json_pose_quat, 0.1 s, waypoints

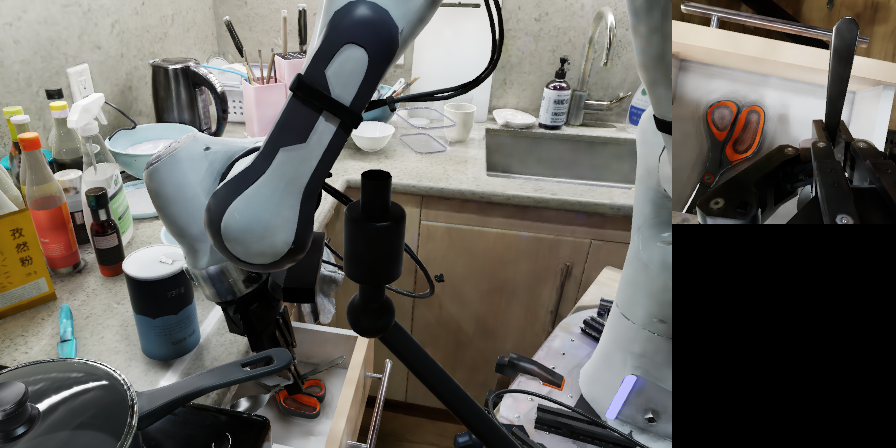R 348 284 4, -30 -19 -94, -60 80 2, 10. Camera -28 641 523, 57 -67 -48, -76 -65 0
{"arm": {"position": [0.348, 0.284, 0.004], "rotation": [0.174, 0.315, -0.932, 0.046], "gripper": 0.010}}

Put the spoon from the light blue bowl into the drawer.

{"arm": {"position": [0.375, 0.291, -0.038], "rotation": [0.082, 0.310, -0.947, 0.027], "gripper": 0.000}}
